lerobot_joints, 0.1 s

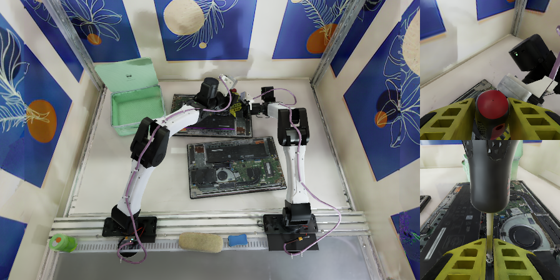R joints 3 149 106 -7 -79 -49, 526 -114 51, 7 99 -15, 100 -8 -2, 5. L joints -35 135 107 6 13 4, 531 -115 170, 62 -70 -36, -74 -67 3, 30. Camera -164 -9 951, 50 0 -86, -2 -100 -1
{"right_j1.pos": 3.2, "right_j2.pos": 149.5, "right_j3.pos": 105.9, "right_j4.pos": -7.5, "right_j5.pos": -78.8, "right_j6.pos": -49.4, "right_grip.pos": 5, "left_j1.pos": -35.4, "left_j2.pos": 134.5, "left_j3.pos": 107.4, "left_j4.pos": 6.2, "left_j5.pos": 12.7, "left_j6.pos": 3.6, "left_grip.pos": 32}

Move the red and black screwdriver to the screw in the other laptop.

{"right_j1.pos": 3.2, "right_j2.pos": 149.5, "right_j3.pos": 106.0, "right_j4.pos": -7.6, "right_j5.pos": -78.8, "right_j6.pos": -49.4, "right_grip.pos": 3, "left_j1.pos": -36.1, "left_j2.pos": 133.8, "left_j3.pos": 106.2, "left_j4.pos": 7.0, "left_j5.pos": 8.7, "left_j6.pos": 2.1, "left_grip.pos": 0}
